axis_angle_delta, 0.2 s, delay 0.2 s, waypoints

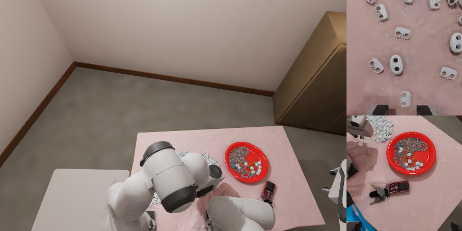R 113 -625 370, 21 24 -95, 74 -67 0, 78. L 178 -157 33, -1 1 -100, 56 -83 -1, 26. Camera -107 20 1199, 57 1 -82, -1 -100 -2

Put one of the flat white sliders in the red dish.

right position: 0.0 0.0 0.1; rotation: -0.04 -0.02 -1.00 0.6
left position: 0.5 -0.1 -1.8; rotation: -0.86 0.06 -0.50 0.8; gripper: 2.6
